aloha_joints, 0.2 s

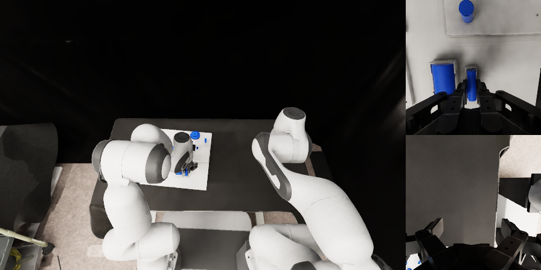R joints -1 -41 0 -154 0 111 45, 320 -251 308, -3 1 -100, -100 1 3, 85. L joints 6 14 -19 -149 13 162 -64, 417 130 40, 0 -1 -100, -10 -99 1, 13. Camera -154 41 1202, 57 0 -82, 0 -100 0
[0.102, 0.246, -0.332, -2.603, 0.230, 2.824, -1.121, 0.15, -0.013, -0.719, -0.001, -2.692, 0.007, 1.943, 0.785, 1.00]

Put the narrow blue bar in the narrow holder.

[0.103, 0.241, -0.332, -2.604, 0.230, 2.821, -1.120, 0.00, -0.013, -0.719, -0.001, -2.692, 0.007, 1.943, 0.785, 1.00]
